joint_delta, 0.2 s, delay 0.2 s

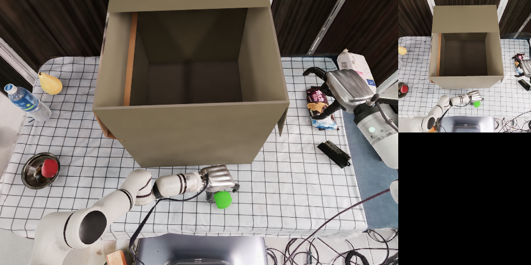R joints 49 -51 7 -78 -76 44 24, 553 -327 308, 23 57 -79, 90 19 40, 105, tips -18 63 141, -24 158 141, -27 81 82, -41 81 70, -57 80 61. L joints -84 -116 13 -35 105 39 -47, 344 -99 27, -34 -15 -93, 40 -92 0, 74, tips -16 76 134, -7 138 149, 9 80 89, 27 80 84, 43 78 76. Camera 207 -32 882, 40 1 -92, -2 -100 -2

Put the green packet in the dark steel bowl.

R500500500500500500500501i500500500 L500506489477490489526438t500510490i502485499
